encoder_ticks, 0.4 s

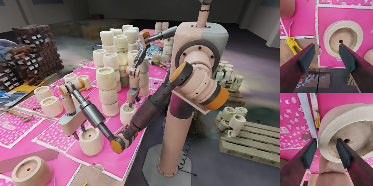R joints -19 106 -13 -70 65 79 -81, 363 19 134, 18 -2 -98, 13 99 0, 39. L joints -119 -82 108 -95 -17 120 -21, 514 410 192, 1 1 -100, -1 -100 -1, 48. Camera 53 746 806, 26 -77 -58, -95 -32 0
1834,3255,1900,1253,2785,2942,1132,39,691,1116,3279,968,1852,3409,1811,48

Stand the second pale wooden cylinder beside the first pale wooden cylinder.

1857,3250,1915,1231,2801,2961,1136,49,691,1116,3279,968,1852,3409,1811,49
